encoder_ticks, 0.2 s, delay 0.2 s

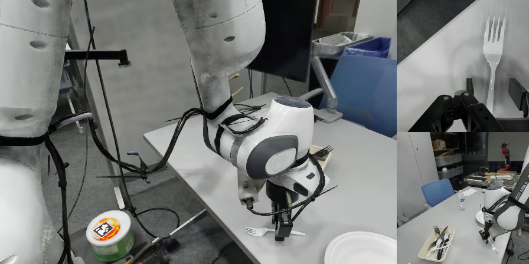R joints -1 24 -1 -139 0 163 37, 480 -12 20, -1 0 -100, 62 79 0, 49. Camera 88 -323 579, 44 75 -49, 84 -54 -7
2038,2325,2041,465,2042,3906,2474,49

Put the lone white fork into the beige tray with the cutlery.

2038,2336,2042,472,2042,3909,2469,49
